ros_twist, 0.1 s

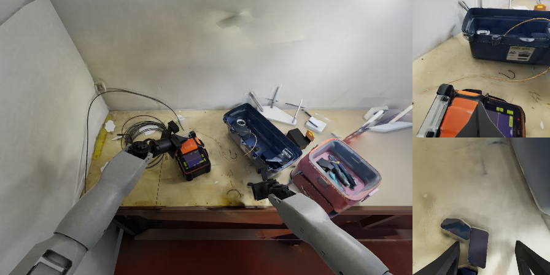R 531 -176 15, 50 13 -86, 26 -97 1, 56. L 662 154 210, 56 -71 -42, -78 -62 0, 0. Base. Head 0 54. Camera 162 60 913, 59 1 -81, 0 -100 -1

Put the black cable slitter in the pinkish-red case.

right_twist: {linear: {x: 0.003, y: 0.010, z: 0.000}, angular: {x: 0.03, y: -0.02, z: -0.01}}
right_gripper: {position: 0.056}
left_twist: {linear: {x: 0.000, y: 0.000, z: 0.000}, angular: {x: 0.00, y: 0.00, z: 0.00}}
left_gripper: {position: 0.000}
cmd_vel: {linear: {x: 0.000, y: 0.000}, angular: {z: 0.00}}
head: {pan: 0.00, tilt: 0.00}
